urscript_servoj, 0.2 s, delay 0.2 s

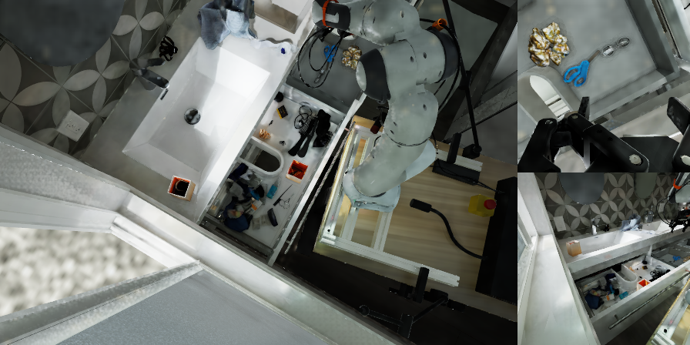R joints -42 19 -18 -119 10 137 -25, 298 -510 14, 1 0 -100, 65 76 0, 88. Camera 303 345 1194, 7 -20 -98, -94 -33 0
servoj([-0.7376, 0.3252, -0.3144, -2.0719, 0.1762, 2.3970, -0.4435])
rq_move(1)

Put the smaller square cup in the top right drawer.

servoj([-0.6704, 0.1378, -0.3037, -2.2448, 0.0722, 2.3827, -0.4754])
